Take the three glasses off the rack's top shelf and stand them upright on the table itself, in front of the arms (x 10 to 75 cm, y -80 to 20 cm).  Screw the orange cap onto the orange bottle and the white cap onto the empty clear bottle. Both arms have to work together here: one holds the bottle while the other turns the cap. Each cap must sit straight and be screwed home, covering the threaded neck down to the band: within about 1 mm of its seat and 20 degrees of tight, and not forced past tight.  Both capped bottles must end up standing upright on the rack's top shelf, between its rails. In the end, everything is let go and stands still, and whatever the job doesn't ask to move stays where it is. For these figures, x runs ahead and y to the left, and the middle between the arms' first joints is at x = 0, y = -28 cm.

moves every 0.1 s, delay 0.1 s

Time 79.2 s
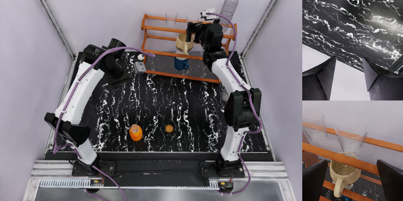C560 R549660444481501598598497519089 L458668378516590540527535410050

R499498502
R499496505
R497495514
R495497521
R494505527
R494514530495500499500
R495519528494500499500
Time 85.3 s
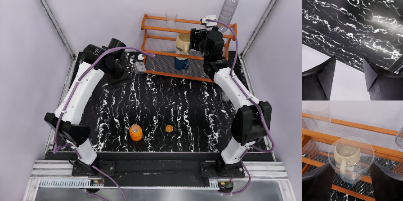C560 R548663424492507599600495508061 L458668378516590540527535410050

R535529442510536504490
R540528443511537504490
R539530456512535505490
R536535468512532505490
R530545485512528505490
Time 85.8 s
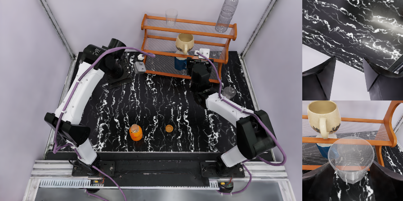C560 R554684406522508597597489478061 L458668378516590540527535410050

R525561497511525505490
R521574501508521504490
R520576498508518504490
R518560493510514505490
R516548492512512506490
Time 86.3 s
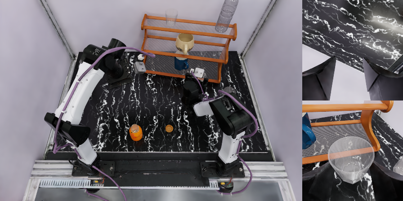C560 R560719406546506589588486455061 L458668378516590540527535410050

R513534491512509506490
R511526492511507506490
R509515493509505505490
R507508494508504504490
R506502495507503504490
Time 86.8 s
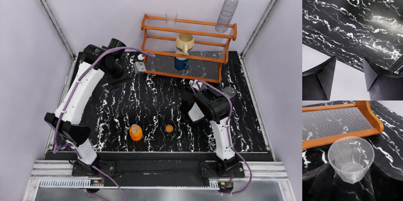C560 R562733405551502586586491449061 L458668378516590540527535410050

R506502495505503502490
R506502495502502501490
R505502495
R505502495
R505502495
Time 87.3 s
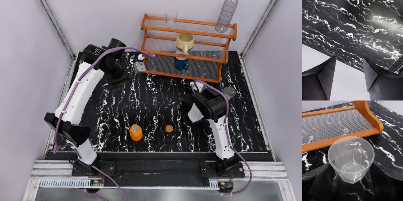C560 R562733405552499586586495448061 L458668378516590540527535410050

R505502495
R505502495
R505502495
R505502495
R504502496
R503502498
R502501499
R502501499
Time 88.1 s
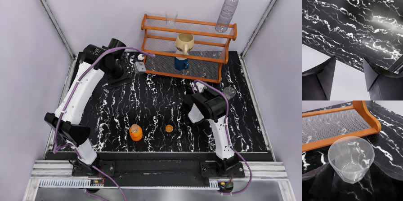C560 R563733404552499585585496448061 L458668378516590540527535410050

hold
hold
R500501499499500500530
R500501500499500500530
R500501500499500500528
hold
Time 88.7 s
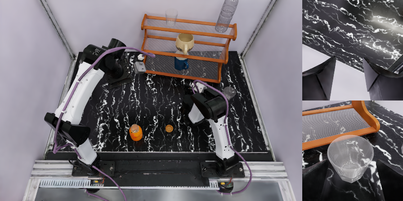C560 R563734404553500585585495447089 L458668378516590540527535410050

R499498502
R498498502
R498497502
R497493501
R497489500
R495477497
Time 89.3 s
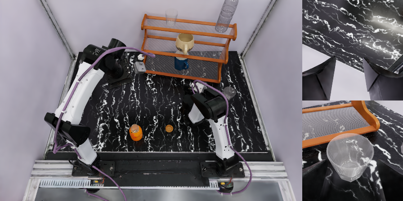C560 R563735403553501585585493447089 L458668378516590540527535410050

R493465494
R487456488502498503500
R482455483500496504500
R474472472495490508500
R469489465490485511500
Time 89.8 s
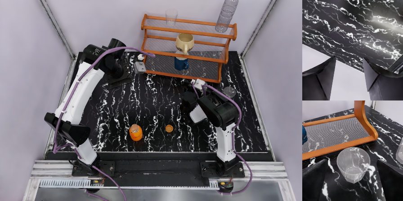C560 R559720400550500586586498450089 L458668378516590540527535410050

R461517459482481516474
R453539459476478521474
R448556461468479526481
R446567461462482529500
R447563459456490531500
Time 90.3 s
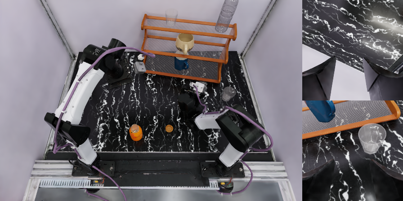C560 R542724385523530592595513472064 L458668378516590540527535410050

R444550460453496534500
R448533451450506534500
R456529439445513532500
R468522423440522526500
R477514413437528521500
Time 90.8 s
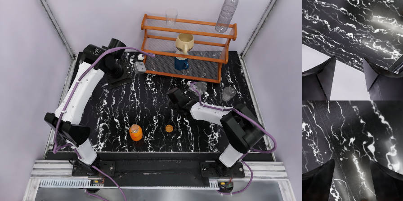C560 R522729372502577563583534456064 L458668378516590540527535410050

R486501413441531514500
R492491418446532509500
R498491433457526504500
R501492447466521500500
R503497464477514498500
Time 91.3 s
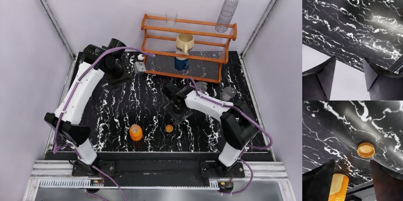C560 R516723352499599515559512420064 L458668378516590540527535410050

R502499477485508498500
R501501486491504498500
R499502491493502498500
R499502494495501498500
R499501495496501498500
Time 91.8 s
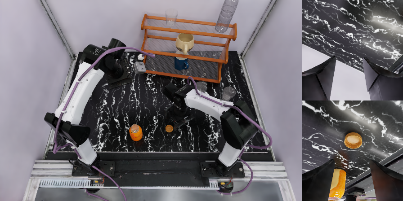C560 R517723348501600505553504415064 L458668378516590540527535410050

R499501496497500499500
R499500497
hold
hold
hold
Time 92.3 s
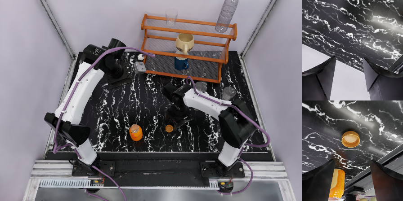C560 R517723347502600502553500415064 L458668378516590540527535410050

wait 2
R500506501
R499511501
R498524501
R496536502
R498543500
R498543500
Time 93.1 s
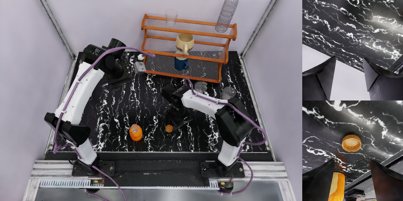C560 R516730347503600500553498415064 L458668378516590540527535410050

R498530502
R497520504503500502500
R498511503502500502500
R500508501
R502508499
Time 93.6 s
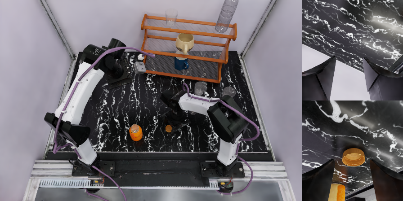C560 R515737348502600502553500415064 L458668378516590540527535410050

R503507498
R503507498
R503506497
R502504498
R501502500
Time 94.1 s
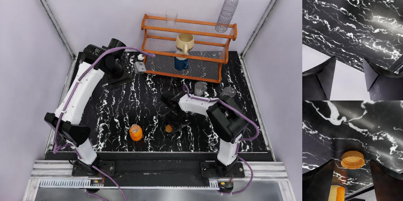C560 R515738347502600501553500415064 L458668378516590540527535410050

hold
hold
hold
hold
R501500499500500499460
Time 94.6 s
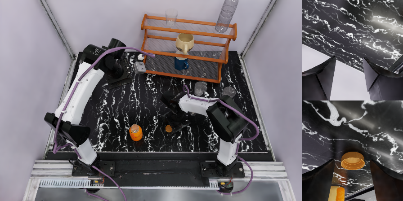C560 R515738347502600502553500415064 L458668378516590540527535410050

R501500499500500500460
R501500500500500500463
R501500500500500500477
R500500500500500500477
R500500499500500500477
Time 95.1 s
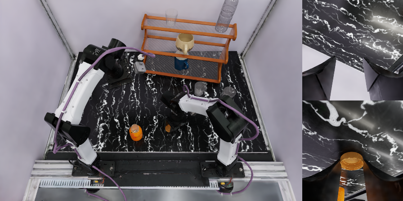C560 R515739347502600501553500415039 L458668378516590540527535410050

R500496500 L501501503500496497514
R500492500 L502503506500493494514
R493484503501497504490 L505507515500485485510
R487476507502493508490 L507510522500478477500
R473463514506485518490 L513511532500469465500
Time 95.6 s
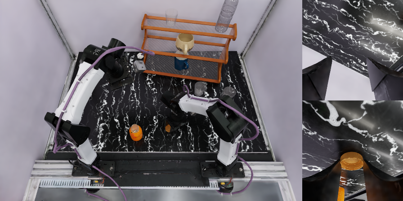C560 R515738347501600501554500416039 L457671381518590540537532413064

R460451522510478527490 L520508538501463455500
R449440532518469537490 L532500541500462446500
R441432539525462544490 L540491542500463439500
R440425542534456547490 L551479538497468434500
R440420542540453547490 L556472532494474430500
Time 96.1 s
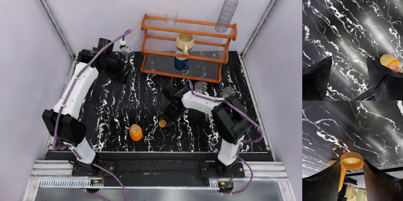C560 R504726352466594506572530437039 L461681392540577549581495442064

R447413540547452546490 L557461520490481428500
R452407539552452545490 L553454510486488427500
R461403535558454543490 L543446494482496429500
R467399531562455541490 L535441482479504432500
R474398525567457539490 L522443464476512439500
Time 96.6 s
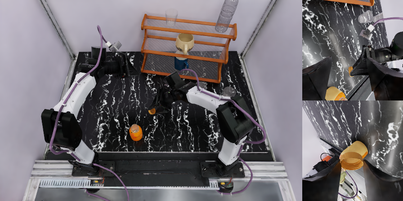C560 R494710360427568513567574491039 L476680396572547551566431470064

R479396521570459538490 L512446451474519445500
R486397517573461536490 L503454444476523457500
R492397513575463534490 L496461442479525467500
R497399508577466532490 L495467451487522478500
R501402503577468531490 L494475459491518486500
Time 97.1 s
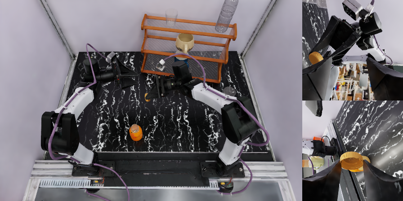C560 R492690368404526505522569568039 L480671379596511527511401499064

R504410498572472528490 L496480473497513492500
R506418496566475525490 L497485482500509496500
R506432494553481520490 L497489489501505498500
R505441493543486516490 L497493492501503499500
R504452493532491512490 L497494494
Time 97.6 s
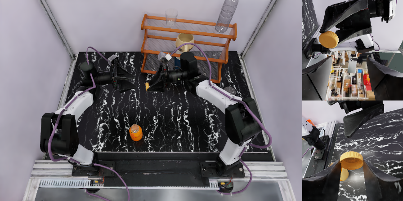C560 R493677371401505490491525596039 L480668374598505518505400502064

R503457495524494510490 L497494494
R503461496519496508490 L498495495
R503464497516497507490 L499497496
R503465498515498506490
R503465498514498506490
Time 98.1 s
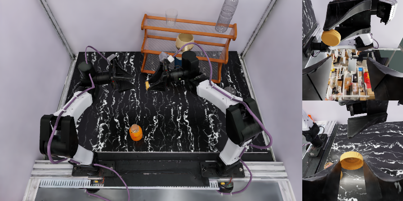C560 R493675370401502485485512598039 L479665372599504517504400501064

R503468498512499506490 L500502501
R502478498508499504490 L500502501
R501492499503500502490 L500501501
R499503502
R499507503497501499490
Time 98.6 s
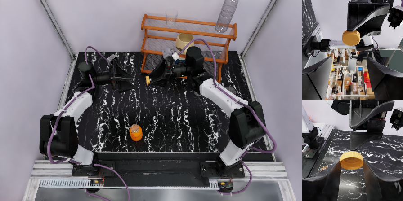C560 R494664370402498483483497598039 L479666372599504516504400501064

R499508502497501498490
R499508502497501498490
R499508502497501498490
R499507502497501499490
R499507502497501499490
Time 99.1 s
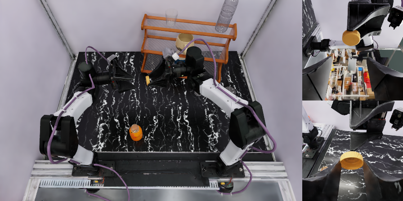C560 R494665370402498483483497598039 L479666372599504516504400501064

R499506502
R499506502
R499506502
R499506501 L505500502
R500505501 L510500502
R500503500 L521499502
R500503499 L530498503
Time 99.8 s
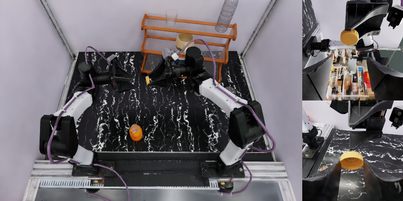C560 R494666370401499483483499599039 L480666372598505517504400501064

R500503499 L536498504
R500502499 L535498507
R500501500 L526498511
L519497511
L512496509
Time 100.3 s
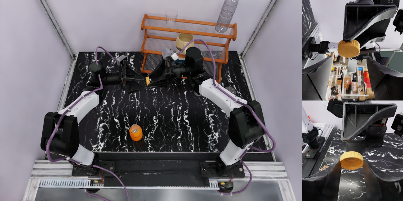C560 R494666370401499483483500599039 L490666372599505516505400502064

L509496508
L507496506
L507497505
L506496504
L506496504
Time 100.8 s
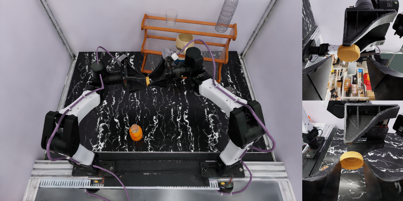C560 R494666370401499483483500599039 L491666373598505517505400502064

L505497503
L503499502
hold
hold
hold
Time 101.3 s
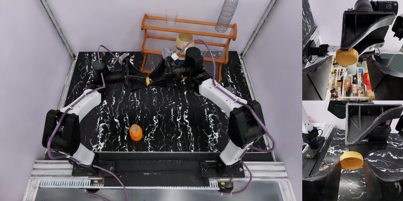C560 R494666370401499483483500599039 L492666374598505517505400501064

hold
L502501499
L503502499500501500500
L504504499
L503505499
L502503499
L501501499
hold
